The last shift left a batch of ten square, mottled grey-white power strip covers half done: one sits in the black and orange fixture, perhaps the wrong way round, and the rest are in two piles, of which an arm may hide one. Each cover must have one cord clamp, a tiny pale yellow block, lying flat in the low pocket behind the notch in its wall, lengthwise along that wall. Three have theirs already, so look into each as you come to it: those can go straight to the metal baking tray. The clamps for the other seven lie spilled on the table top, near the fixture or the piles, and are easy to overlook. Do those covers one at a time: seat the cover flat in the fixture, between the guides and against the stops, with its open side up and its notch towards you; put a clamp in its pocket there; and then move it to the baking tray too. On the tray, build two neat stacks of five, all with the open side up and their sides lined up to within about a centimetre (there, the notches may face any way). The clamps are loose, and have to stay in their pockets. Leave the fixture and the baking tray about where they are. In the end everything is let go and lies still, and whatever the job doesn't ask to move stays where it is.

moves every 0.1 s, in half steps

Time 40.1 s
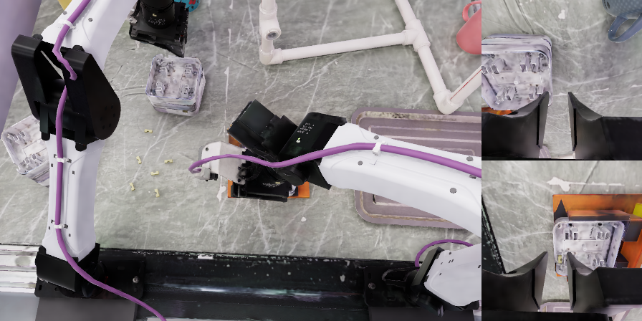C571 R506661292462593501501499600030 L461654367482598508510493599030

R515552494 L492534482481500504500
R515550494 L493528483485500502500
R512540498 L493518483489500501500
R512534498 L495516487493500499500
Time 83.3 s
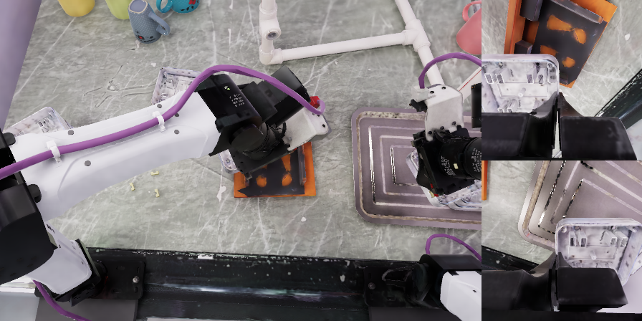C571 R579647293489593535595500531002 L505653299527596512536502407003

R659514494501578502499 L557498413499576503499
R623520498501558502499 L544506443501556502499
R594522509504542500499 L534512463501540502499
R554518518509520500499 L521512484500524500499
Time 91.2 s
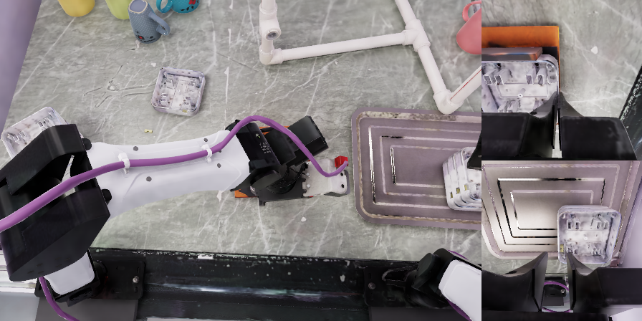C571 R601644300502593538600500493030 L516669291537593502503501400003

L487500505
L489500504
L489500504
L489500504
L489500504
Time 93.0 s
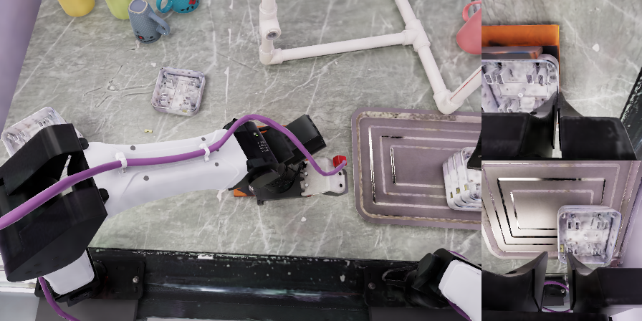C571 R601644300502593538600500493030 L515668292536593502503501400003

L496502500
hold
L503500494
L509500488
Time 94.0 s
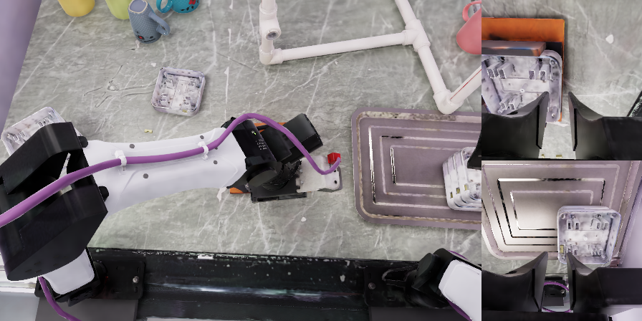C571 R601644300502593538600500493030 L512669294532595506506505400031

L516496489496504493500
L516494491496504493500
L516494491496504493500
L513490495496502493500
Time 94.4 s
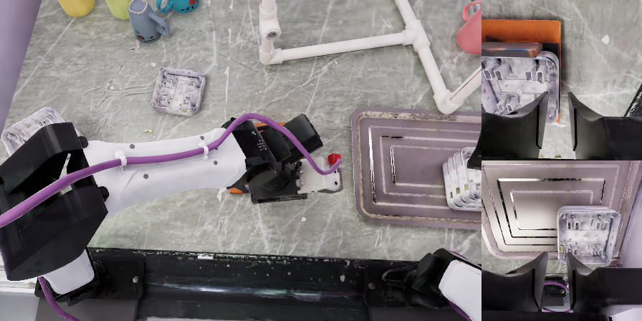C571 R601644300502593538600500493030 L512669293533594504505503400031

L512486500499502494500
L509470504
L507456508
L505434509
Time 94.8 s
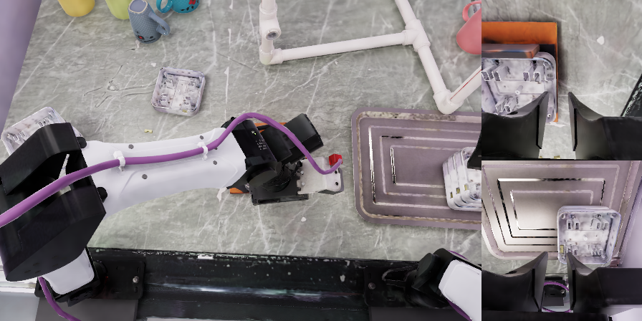C571 R601644300502593538600500493030 L513668292533594503505501400031

L506416510
L484418509503498501500
L461428504501496506500
L412458499497490520500
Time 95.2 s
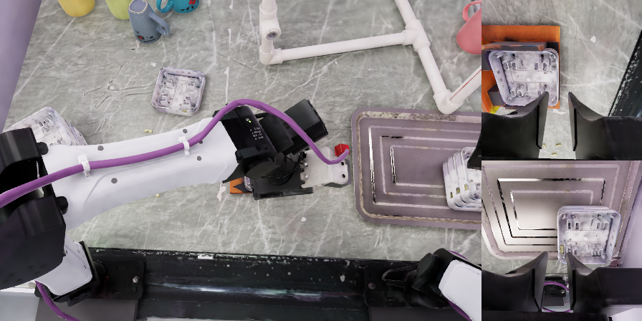C571 R601644300502593538600500493030 L513657292535593504505502400031

L376480503497484527500
L331506509495478537500
L300530506494474547500
L287538504493474550500
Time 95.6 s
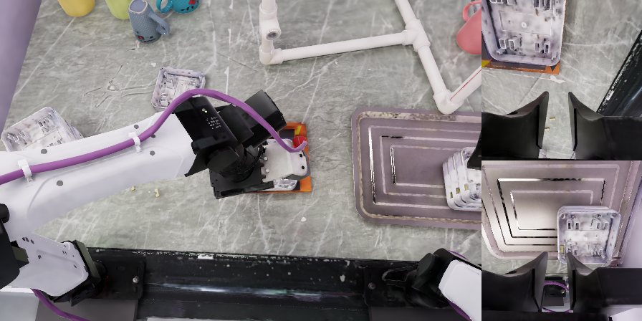C571 R601644300502593538600500493030 L491658292522597503517499401031

L289538503493476550500
L311538502493480545500
L334538503493486541500
L379540501494494531500
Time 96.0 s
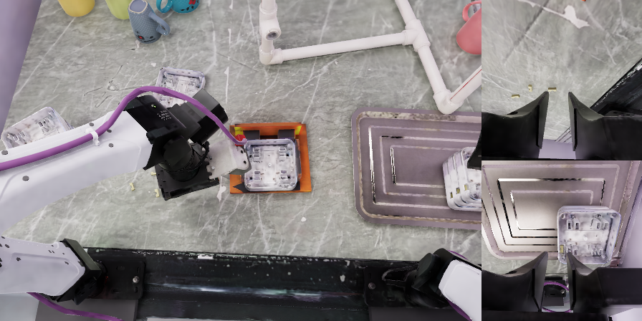C571 R601644300502593538600500493030 L464664293504600500530499405031

L411540501496498525500
L448530501500504516500
L473522508503504510500
L483514510502504508500
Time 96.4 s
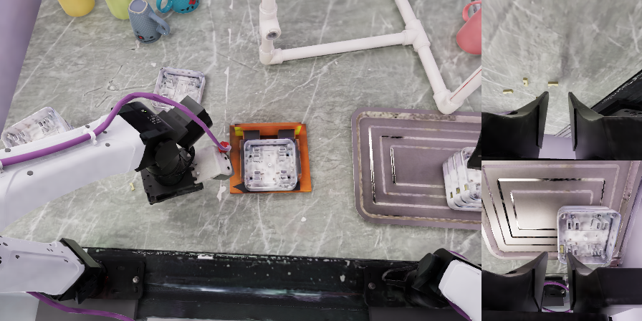C571 R601644300502593538600500493030 L458668292499600498531499405031

L485508511502502508500
L483506507500502509500
L481506506500502509500
L481506504499502510500
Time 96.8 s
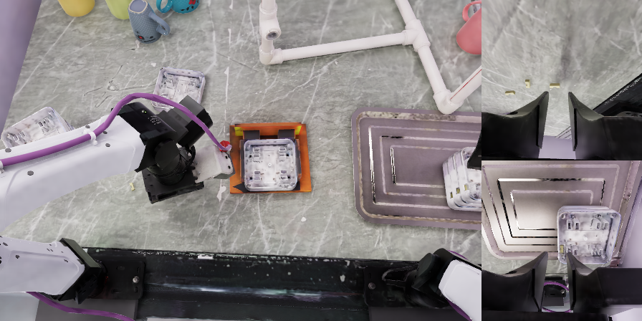C571 R601644300502593538600500493030 L458669292499600500531500405031

L481506504499502510500
L482506501498502508500
L486504499497502506500
L490502499
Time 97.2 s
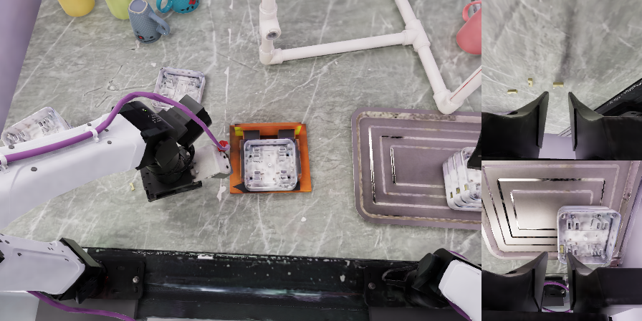C571 R601644300502593538600500493030 L456669293496600500530501405031

L495502498
L498500497
L498500497
hold
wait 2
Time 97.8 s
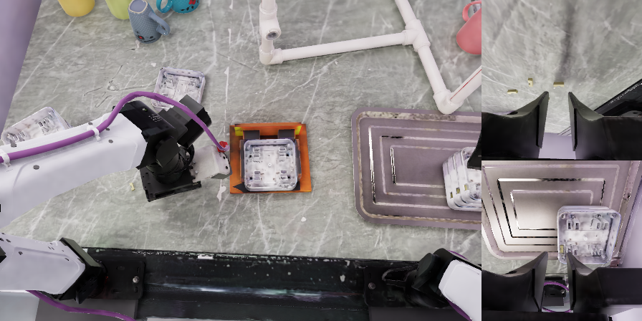C571 R601644300502593538600500493030 L456670293496600499530501404031

L499502498
L499504498
L500510500
L498516501500498500500
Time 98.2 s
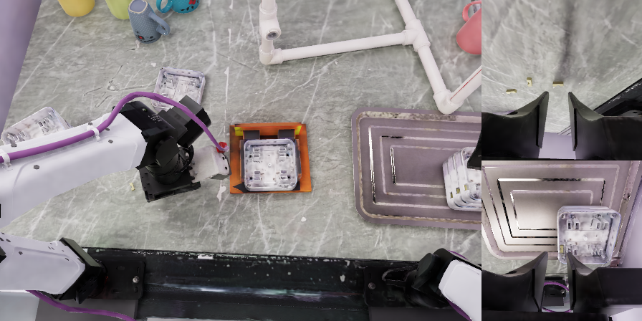C571 R601644300502593538600500493030 L455670293495600499530500405031

L501522502
L503526505
L505524509
L509520511504498495500
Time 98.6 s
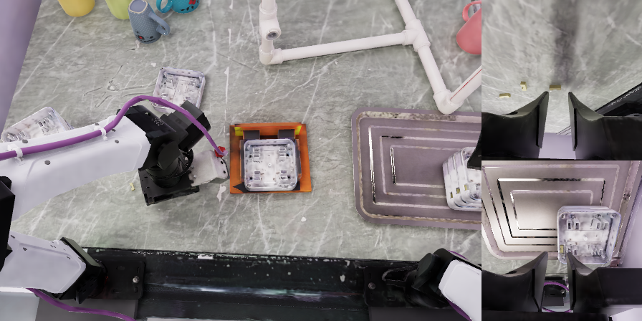C571 R601644300502593538600500493030 L454673292493600496530499405031

L509516511506498494500
L509512511506498494500
L509510509504500495500
L509506509
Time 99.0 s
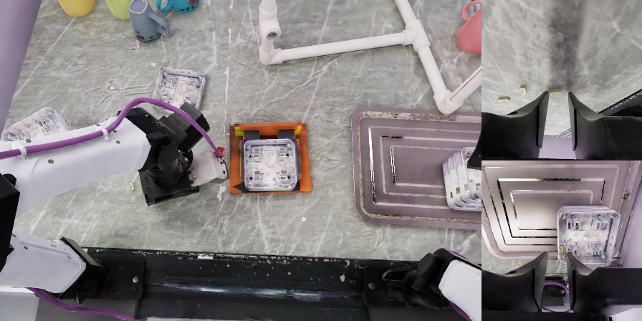C571 R601644300502593538600500493030 L454674292494600497531499405031

L509504509
L509504509
L509504509
L508504507
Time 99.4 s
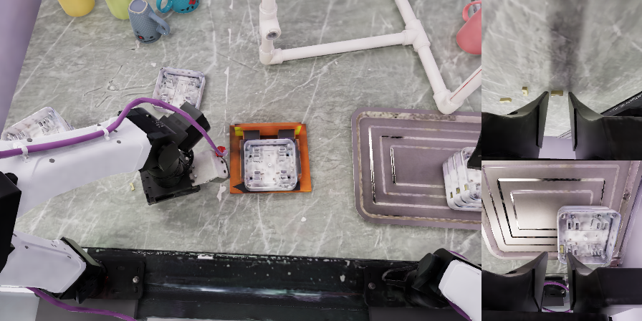C571 R601644300502593538600500493030 L455675293495600498531500405031

L506502506
L504500503
hold
hold
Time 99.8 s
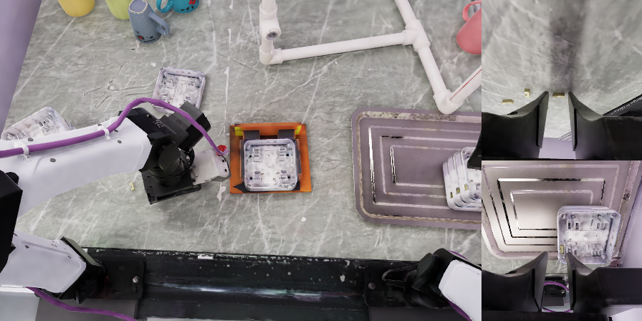C571 R601644300502593538600500493030 L455675293495600499531500405031

hold
L499500498501500502479
L500500500501500502479
L499500498500500500485
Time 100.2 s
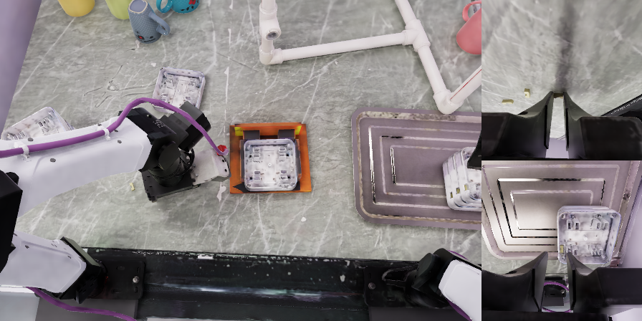C571 R601644300502593538600500493030 L455675293495600499531500405016

L499500498500500500495
L501500497500500500495
L500500500500500500494
L500500500500500500504
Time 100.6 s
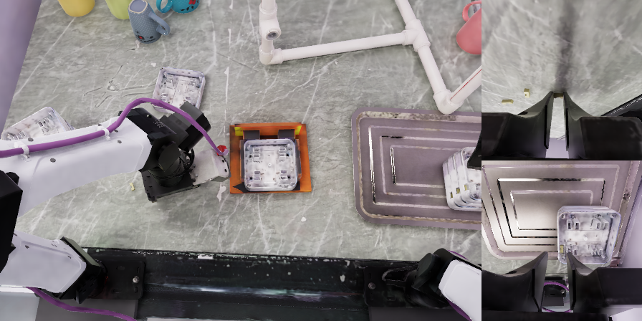C571 R601644300502593538600500493030 L455675293495600499531500405016

hold
L502496499
L502492499
L503478498
L506462499
L525444504502486499500
L546426509503476498500
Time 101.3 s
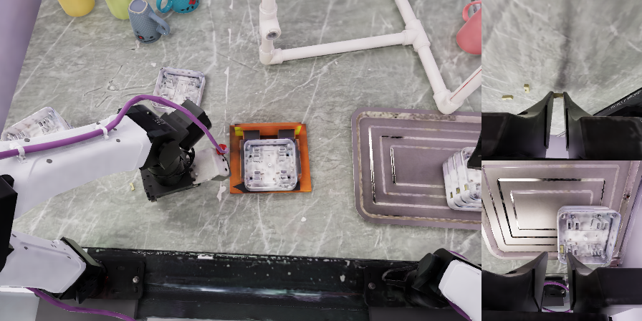C571 R601644300502593538600500493030 L456672293495600499532500405016

L583422513503452496500
L605428508499434498500
L625444502494414501500
L636456497490400503500
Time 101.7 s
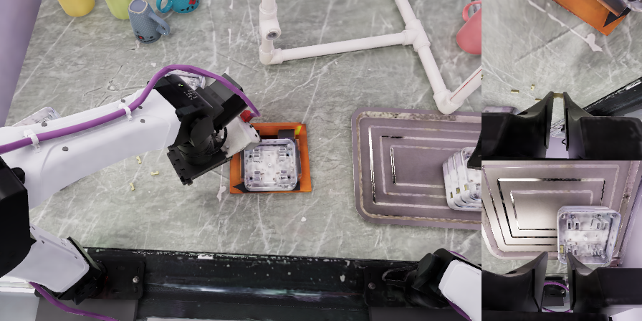C571 R601644300502593538600500493030 L474662299498600501556502417016

L643464494490392503500
L647468496491386500500
L645476497491386500500
L645482497492386502500
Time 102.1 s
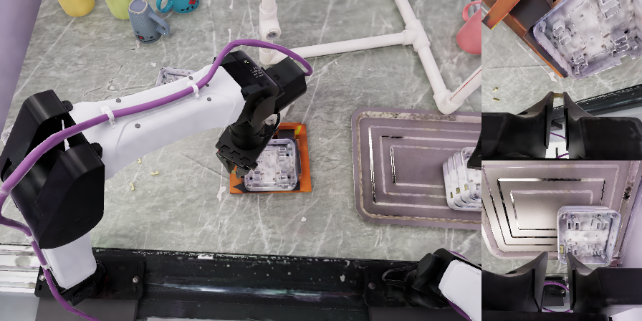C571 R601644300502593538600500493030 L498659301500600499588500452016

L627492498490396503500
L613500497490406503500
L576510492491426505500
L552518494493444504500
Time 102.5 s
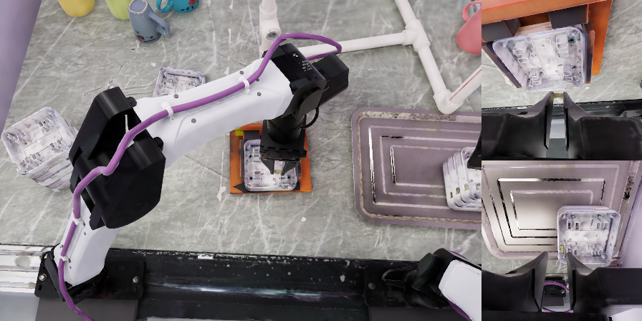C571 R601644300502593538600500493030 L515661303501600497600499491016

L526522493496464505500
L513522495497478502500
L511516499500488500500
L508516498500492500500
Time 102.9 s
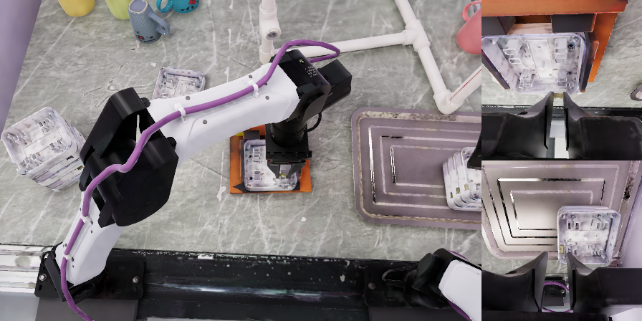C571 R601644300502593538600500493030 L517664302500600495600500501016

L505514497
L503510498
L503508498
L503508498
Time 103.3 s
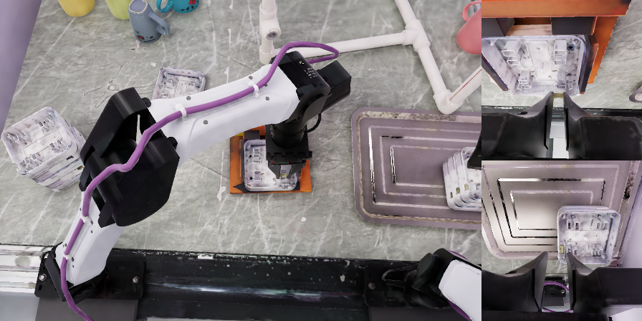C571 R601644300502593538600500493030 L517664302500600495600500502016

L503508496
L503508496
L503506496
L501504497
hold
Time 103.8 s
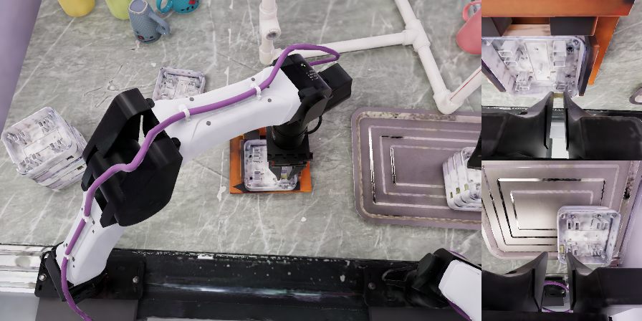C571 R601644300502593538600500493030 L517665302499600495600501503016

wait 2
L500502500
L500504500
L500510500
L502514499
L503516496
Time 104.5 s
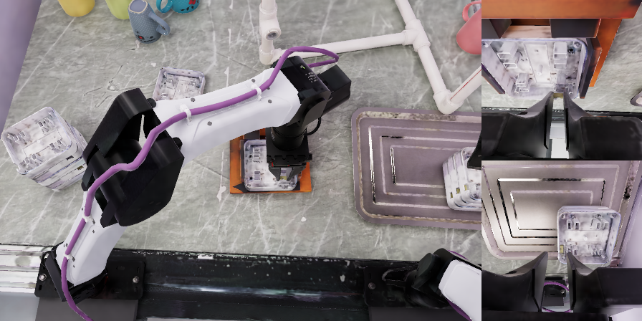C571 R601644300502593538600500493030 L517667301499600495600501503016

L505518493
L506514490
L508510489
L508506493
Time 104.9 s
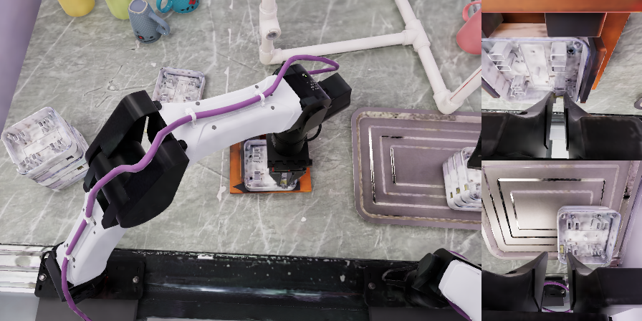C571 R601644300502593538600500493030 L518669300499600495600501503016

L505504497
hold
hold
hold
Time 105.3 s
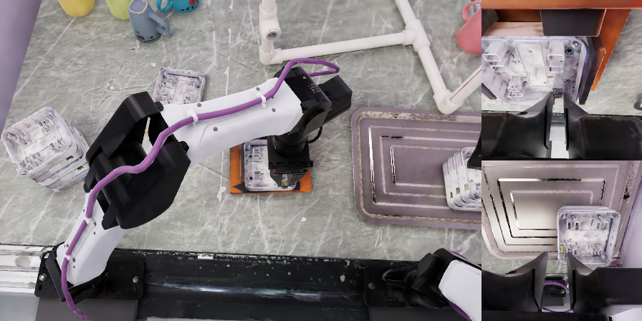C571 R601644300502593538600500493030 L518669299499600495600501503016

hold
L500498500499500498514
L500498500500500500505
hold
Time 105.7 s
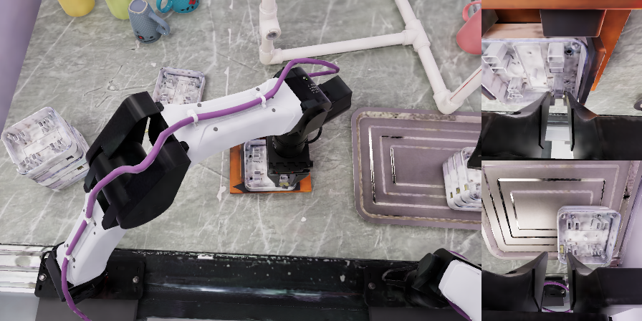C571 R601644300502593538600500493030 L518670299499600495600501503024

L501498502500500500495
L503496501
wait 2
L504498503
L504498503
L501496506
L501492511
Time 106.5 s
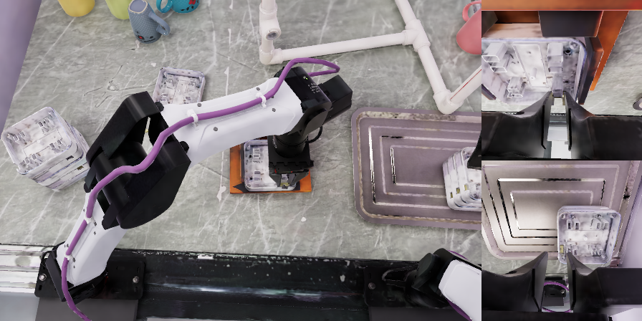C571 R601644300502593538600500493030 L519669300500600495600500503021

L499484514
L497476515
L490460515
L483450519499504503500
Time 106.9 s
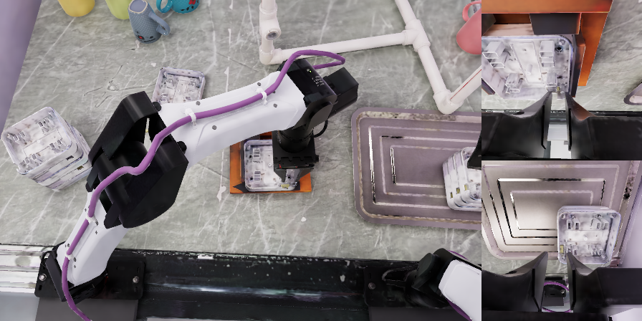C571 R601644300502593538600500493030 L521665301502600496600498503021

R483500498500490500500 L464446527500516504500
R467502498500482500500 L449446531503528505500
R425502494500462500500 L423456543507548505500
R392502487500446500500 L406460550515564503500
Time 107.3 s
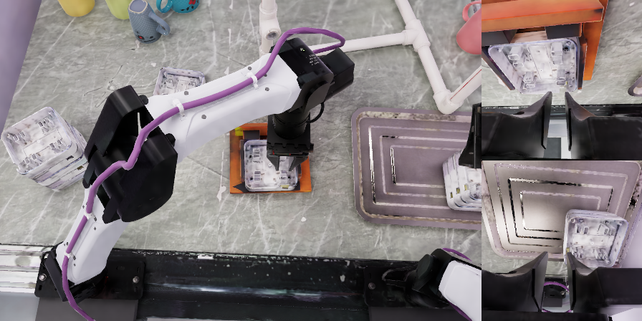C571 R595643302499592539600500505030 L516661306500600496600499491021

R352504477497426499500 L390462561522580499500
R329512465493416499500 L385460569528590493500
R320518461490410499500 L392466581532598487500
R325522458487412498500 L399478586534602483500
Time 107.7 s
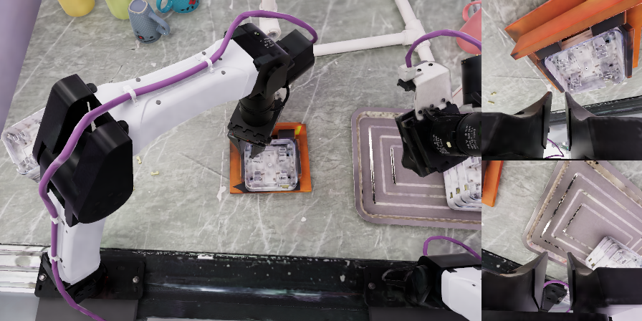C571 R567642301480591536585498552030 L499658312502600501590499456021

R332522461489416497500 L401490590533604481500
R334520469491418496500 L405494588530606481500
R333520483497418499500 L409494587528608475500
R326516501505416504500 L414492584526608472500
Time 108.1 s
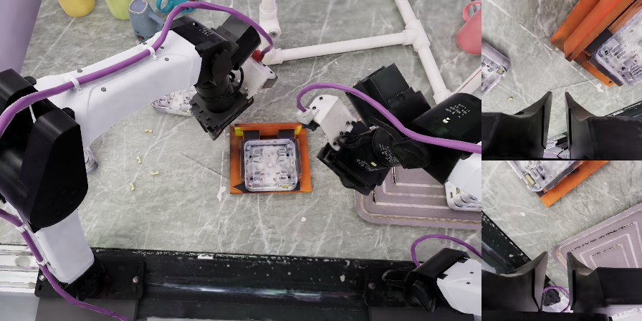C571 R540647294471594516551502586030 L482659323511599506562498422021

R331534505506418506500 L416492579523610471500
R334550503506416506500 L418492575522610469500
R360556503505428509500 L423496568517608470500
R380554503506438510500 L429500558516604471500
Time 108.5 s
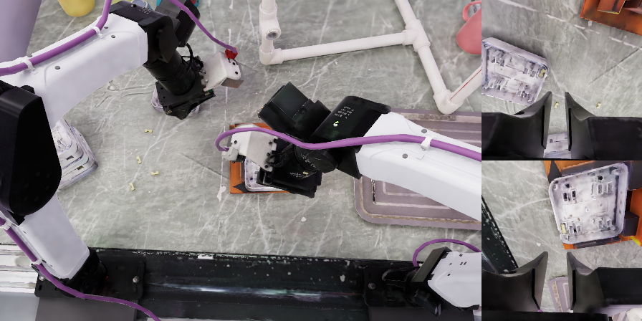C571 R518656293469595502515502599030 L466660334525597504523498403021

R417536507505458513500 L445508542510590474500
R443520509505472513500 L463516528504576479500
R465504508504482511500 L484520513502556483500
R476496506503488510500 L498518501500538488500
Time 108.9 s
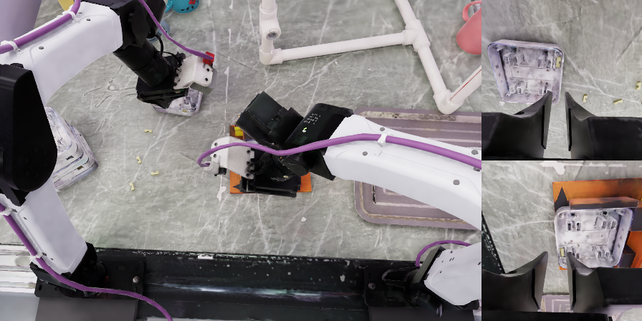C571 R511661294466594500502501600030 L459663339532595498492500400021

R483496503502492508500 L504506495501524490500
R486496499499492507500 L506500494500514491500
R487496498498494505500 L503500494498508492500
R489498497498494505500 L502500492496506493500
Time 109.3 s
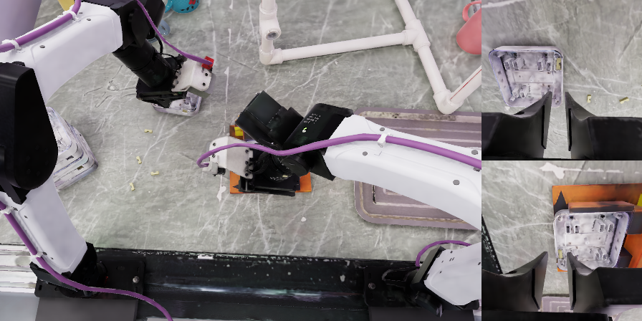C571 R510661294465594500501500600030 L459663340534594497485502401021

R490498499499496503500 L502500492497504495500
R493498499 L501500493497502495500
R496498500 L501500493
L499500494
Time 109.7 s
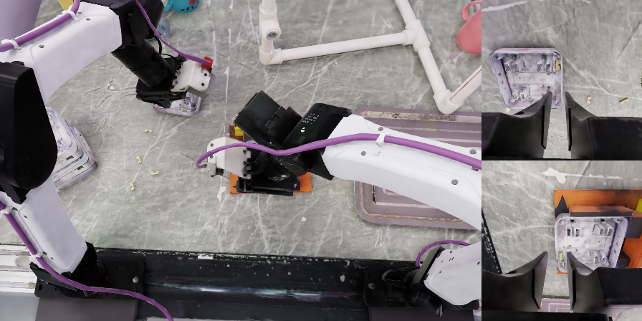C571 R509660294464593499499500600030 L460663339536593496484502401021

L499502494
L500502496
L500502496
L498502497
L498502497
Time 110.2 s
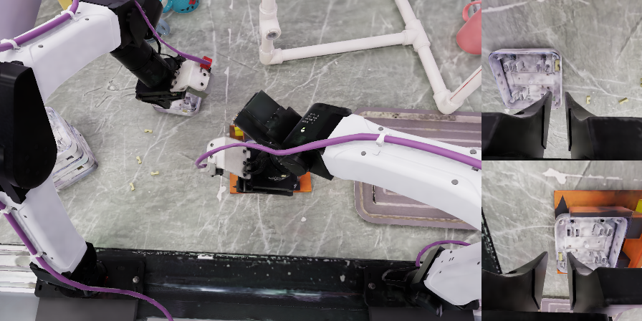C571 R509660294464593499499500600030 L460663339536593495484501401021

hold
hold
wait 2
R507502501 L500492500500500500509
R511504503 L500488500500500500509
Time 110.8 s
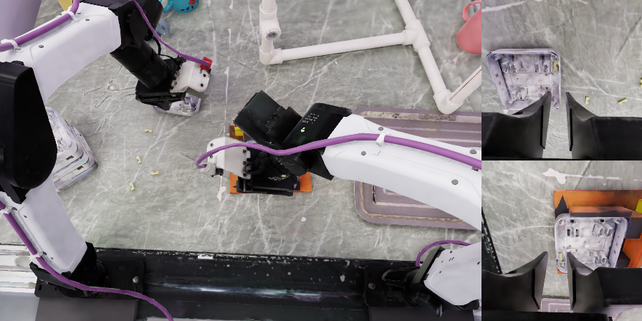C571 R509660294464593499499500600030 L459663338536593495484501401026

R521508500498500501500 L497472499500500500507
R530510500 L496456500
R538516495 L482430492504492500500
R547522490498498501500 L470406487506484499500
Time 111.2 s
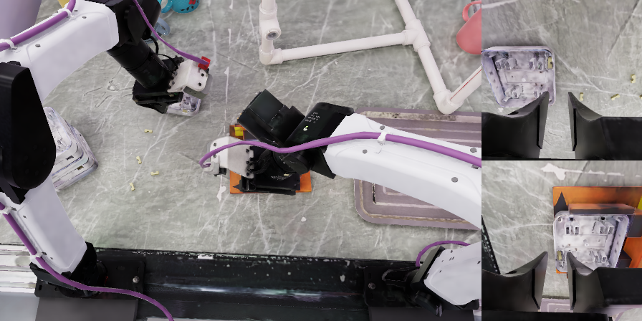C571 R511662294464593498499501600030 L458661336535593492485497401030

R543522487 L445382467508472498500
R535518489501496506500 L426368450506462499500
R523516492503498505500 L408370430504454500500
R518516492 L397384411498448501500
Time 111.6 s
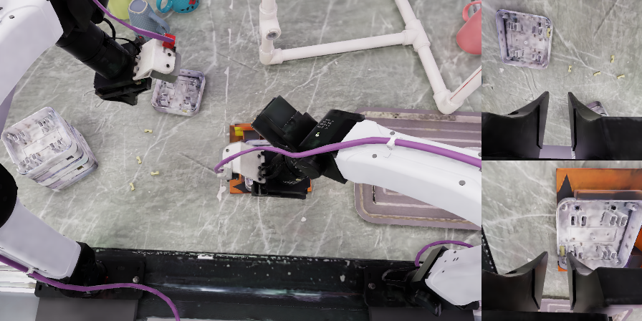C571 R515665293464593498498501600030 L446642331537593504503504400030

R512514493 L391412398494444501500
R512512493 L386430394493442499500
R512508493 L381460390493438499500
R514506492 L379478389494438501500
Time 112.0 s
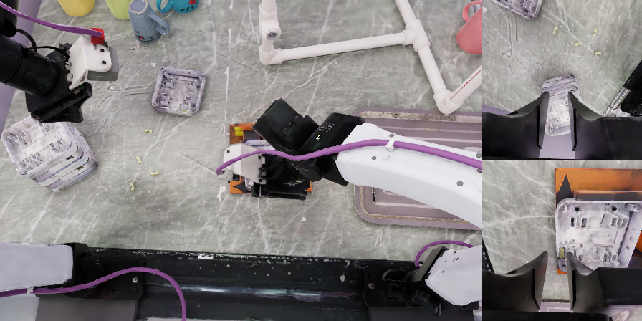C571 R515666293463593499498501600030 L427631316534593515534503406030

R514504492 L392494400496444500500
R517504493 L404502414496452500500
R516506491 L430504440498466501500
R514502492 L449504458498478501500
